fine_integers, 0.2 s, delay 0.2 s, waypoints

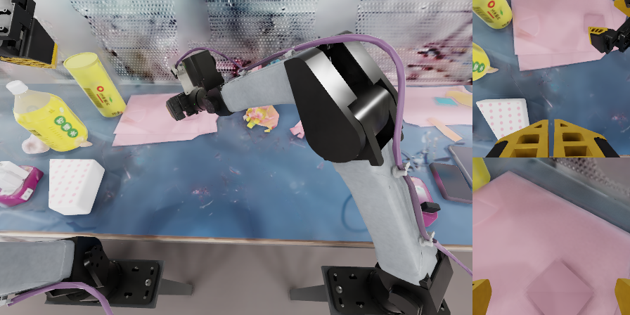R 472 178 80, 61 59 -52, 69 -72 -1, 87. L 278 316 309, 47 0 -89, 1 -100 1, 0. Camera -17 4 461, 59 3 -81, 3 -100 -2
47250,17845,7968,-22810,-9077,-12739,8704,27816,31574,30890,30447,122,7510,0

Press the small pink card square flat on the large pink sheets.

47224,17398,11016,-22609,-8875,-13158,8806,27871,31586,30911,30404,97,7634,0
